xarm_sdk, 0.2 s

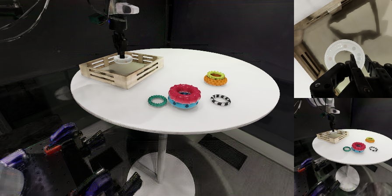R 518 265 81, -1 3 -100, 23 97 3, 23. Camera 163 -321 262, 56 65 -52, 75 -67 -2
arm.set_servo_cartesian([518.2, 264.6, 80.6, 178.5, -0.9, 166.5])
arm.set_gripper_position(220)

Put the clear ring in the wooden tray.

arm.set_servo_cartesian([527.1, 270.9, 35.5, 179.3, 0.1, 165.5])
arm.set_gripper_position(1)
